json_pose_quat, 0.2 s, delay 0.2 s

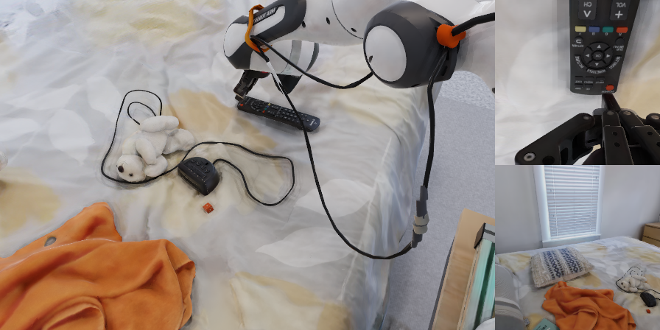R 693 -398 35, 36 1 -93, -1 100 1, 0. Camera 252 423 840, 30 -59 -75, -89 -46 0
{"arm": {"position": [0.693, -0.398, 0.035], "rotation": [0.186, -0.004, 0.983, 0.005], "gripper": 0.000}}

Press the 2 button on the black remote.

{"arm": {"position": [0.642, -0.403, 0.064], "rotation": [0.177, -0.002, 0.984, 0.013]}}
